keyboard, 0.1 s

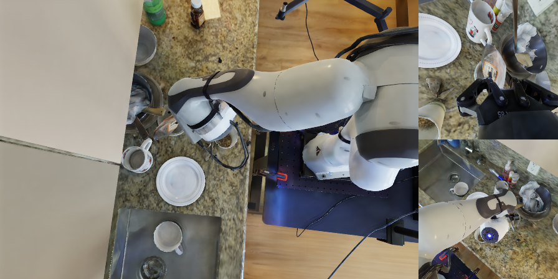R -122 888 233, -61 79 0, -52 -40 75, 42. Camera 1181, 0 99 16, 100 0 0

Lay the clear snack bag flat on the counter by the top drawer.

-
